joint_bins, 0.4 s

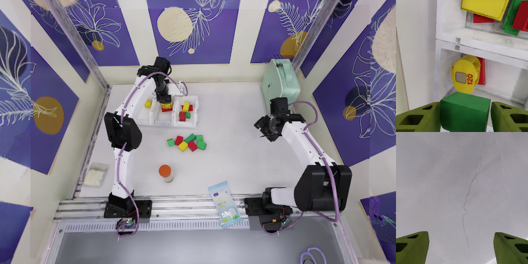R joints -1 78 57 -45 0 45, 317 -314 124, 41 -1 -91, -66 -69 -29, 50. L joints -18 132 134 -68 -2 71, 516 148 156, 39 -7 -92, -92 -6 -38, 37. Camera -112 -8 853, 51 0 -86, -2 -100 -1

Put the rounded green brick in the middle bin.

128 128 128 128 128 128 138 137 141 142 111 128 145 72
